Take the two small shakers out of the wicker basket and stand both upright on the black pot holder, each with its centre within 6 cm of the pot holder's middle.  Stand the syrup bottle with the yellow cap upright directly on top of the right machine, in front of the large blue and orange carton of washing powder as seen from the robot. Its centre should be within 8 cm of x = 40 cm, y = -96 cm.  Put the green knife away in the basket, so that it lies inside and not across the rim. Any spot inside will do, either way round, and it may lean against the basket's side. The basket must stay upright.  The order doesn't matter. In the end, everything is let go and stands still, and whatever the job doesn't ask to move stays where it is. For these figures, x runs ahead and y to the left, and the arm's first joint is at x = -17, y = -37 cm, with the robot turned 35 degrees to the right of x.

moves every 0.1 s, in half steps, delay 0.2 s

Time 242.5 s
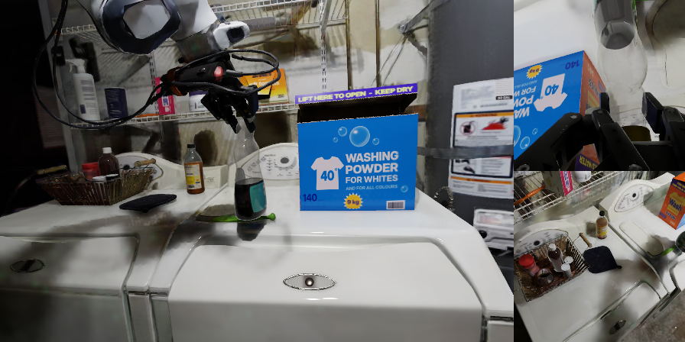C510 R496503410533583545418502557033e393408314

R709466527506510500490
R702466527507508502490
R697466529507506502490
R674478531508504499490
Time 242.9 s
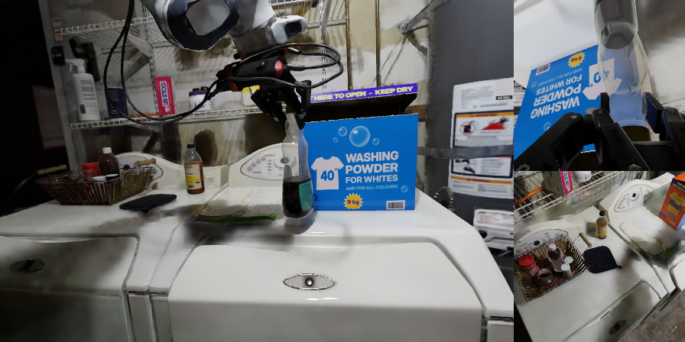C510 R524503408536583542423502564033e407414324

R656488534508502499490
R614508537508498499490
R580522536508496499490
R548516538509494501490
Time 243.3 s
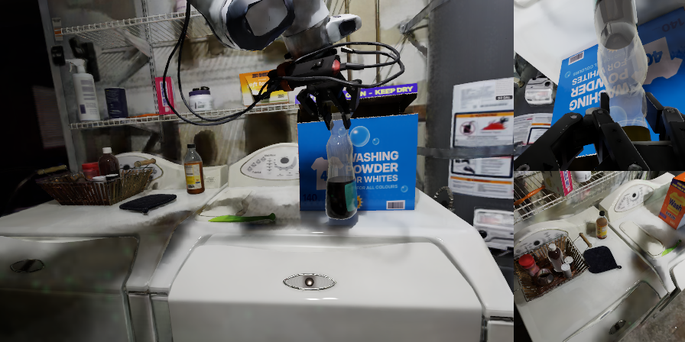C510 R545507407538584539426502567033e419422331

R527506537511494500490
R514500531509494501490
R510498526507494502490
R507498525507496502490
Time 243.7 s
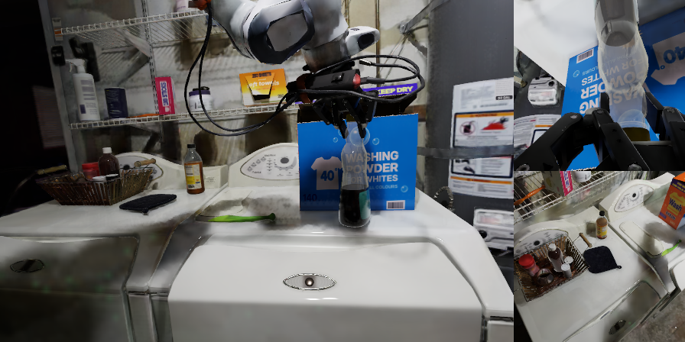C510 R550510408539583540426502567033e425426334

R507498525507496502490
R507498523507496502490
R507498523507496502490
R504500522504496500490
R501500519
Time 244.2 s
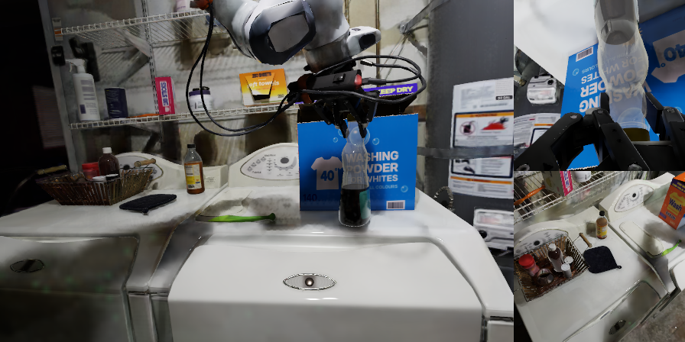C510 R551510409539582541426501567033e425427334

R497500514
R495500508
R493502503
R491502499
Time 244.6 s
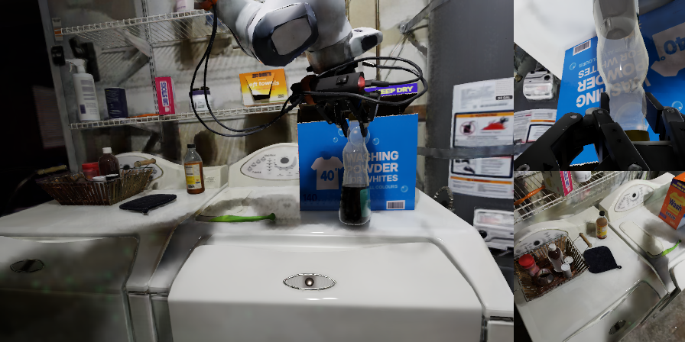C510 R552510412539582543425501566033e426428335

R493502498
R493502498
R493504498
R493508498
R493508498501500502536
R493508498501500502536
R493508498501500502536
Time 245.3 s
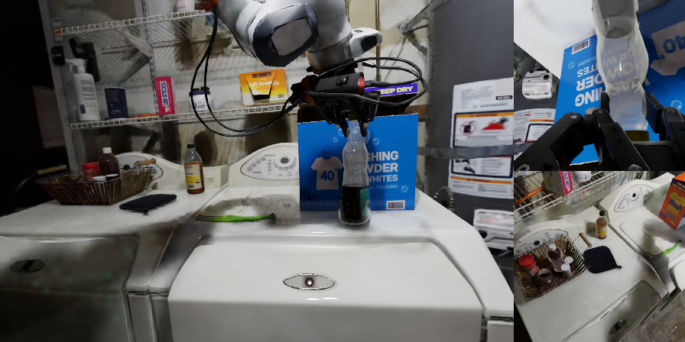C510 R552510412539582543425501566033e427429335

R500500494500500500527
R506492487499500498518
R508490486499500496510
R507490489
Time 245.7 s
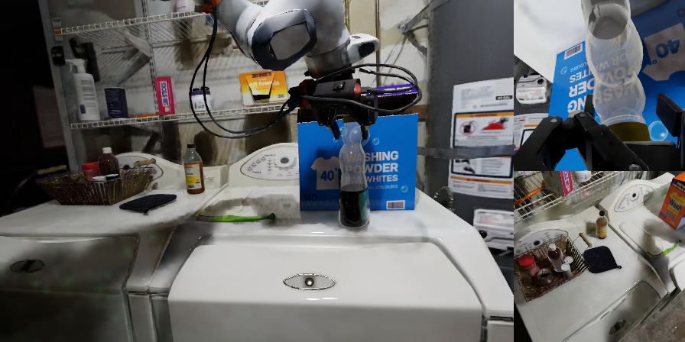C510 R551512413536582544425498566067e427429335

R502490493
R500490496
R499490498
R499494496
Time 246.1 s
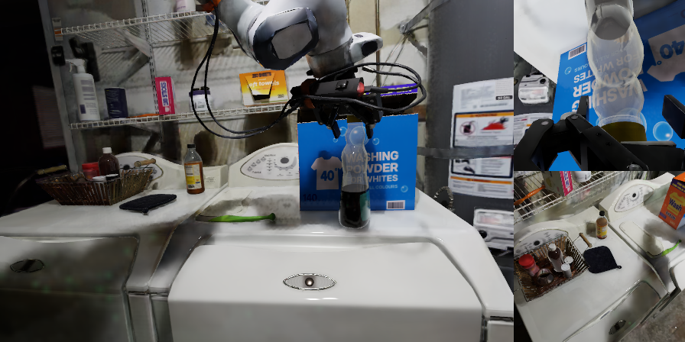C510 R551512412537582544424499565068e427429335

hold
R499502496
R499504496
R494486489
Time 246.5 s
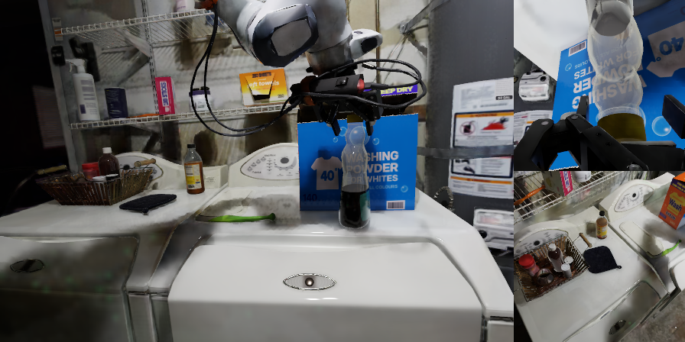C510 R551510412537582544424499565068e426428334

R487466483
R475438469
R464416456
R443416457498500501492
